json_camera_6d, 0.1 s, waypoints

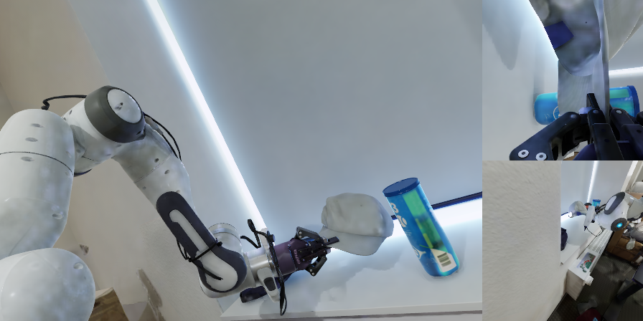R 234 207 798, 95 -31 1, -30 -95 -12, 5. Camera 397, -45 -89 3
{"arm": {"position": [0.234, 0.207, 0.798], "rotation": [-0.050, -0.109, 0.993, -0.304, -0.945, -0.119], "gripper": 0.005}}

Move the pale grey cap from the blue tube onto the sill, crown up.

{"arm": {"position": [0.256, 0.221, 0.807], "rotation": [-0.029, -0.092, 0.995, -0.323, -0.942, -0.096], "gripper": 0.000}}
